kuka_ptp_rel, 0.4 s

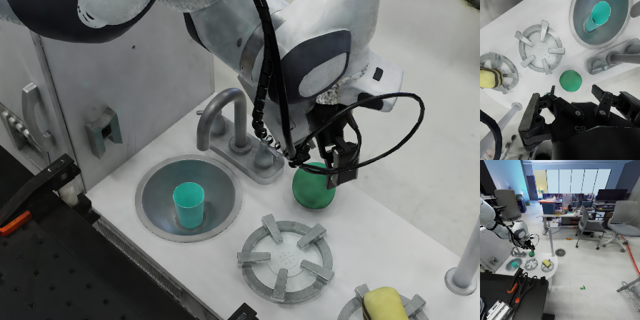R joints 11 77 -9 -72 15 149 16, 678 47 86, 0 0 -100, 35 94 0, 87. Camera 160 -316 885, 44 44 -79, 71 -70 0

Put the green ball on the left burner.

PTP_REL {A1 -0.45, A2 7.04, A3 -0.23, A4 8.20, A5 0.10, A6 -1.13, A7 0.67}
GRIP(87.1)
